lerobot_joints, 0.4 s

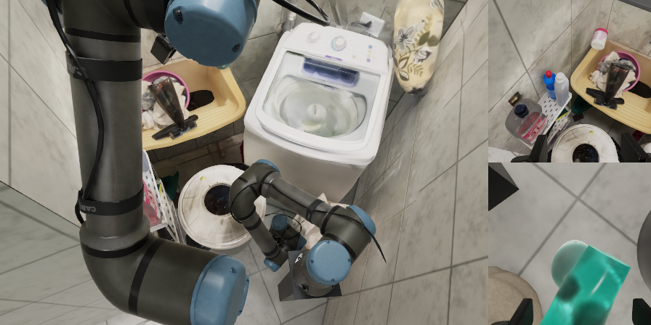R joints -49 -202 -107 38 92 -105, 255 -153 244, -7 4 -100, 55 83 -1, 88. L joints -109 -85 -41 -132 124 -69, 324 125 1521, 37 48 -79, 80 -60 1, 68. Camera -132 25 1874, 49 -3 -87, -7 -100 -1
{"right_j1.pos": -48.6, "right_j2.pos": -202.3, "right_j3.pos": -107.5, "right_j4.pos": 37.5, "right_j5.pos": 92.5, "right_j6.pos": -105.3, "right_grip.pos": 100, "left_j1.pos": -109.1, "left_j2.pos": -84.9, "left_j3.pos": -41.4, "left_j4.pos": -132.1, "left_j5.pos": 124.1, "left_j6.pos": -69.3, "left_grip.pos": 78}

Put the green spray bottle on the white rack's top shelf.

{"right_j1.pos": -48.5, "right_j2.pos": -202.6, "right_j3.pos": -107.6, "right_j4.pos": 37.9, "right_j5.pos": 92.5, "right_j6.pos": -105.2, "right_grip.pos": 50, "left_j1.pos": -109.1, "left_j2.pos": -84.9, "left_j3.pos": -41.4, "left_j4.pos": -132.1, "left_j5.pos": 124.1, "left_j6.pos": -69.3, "left_grip.pos": 77}
